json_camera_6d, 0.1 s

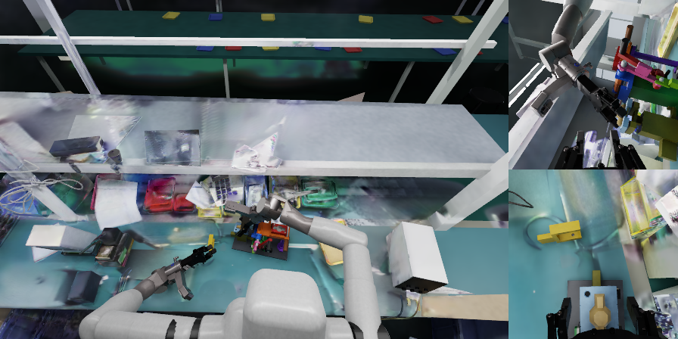R -68 268 1122, -50 46 74, 20 -77 61, 69. L -185 345 1029, 87 -48 4, 33 65 69, 31. Camera 1192, 1 -63 -77
{"right": {"position": [-0.068, 0.268, 1.122], "rotation": [-0.847, -0.446, -0.290, 0.196, -0.768, 0.609], "gripper": 0.069}, "left": {"position": [-0.185, 0.345, 1.029], "rotation": [0.358, 0.587, -0.726, 0.329, 0.648, 0.686], "gripper": 0.031}}

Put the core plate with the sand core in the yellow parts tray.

{"right": {"position": [-0.073, 0.273, 1.130], "rotation": [-0.851, -0.439, -0.288, 0.189, -0.769, 0.611], "gripper": 0.029}, "left": {"position": [-0.185, 0.345, 1.029], "rotation": [0.358, 0.587, -0.726, 0.328, 0.649, 0.686], "gripper": 0.032}}
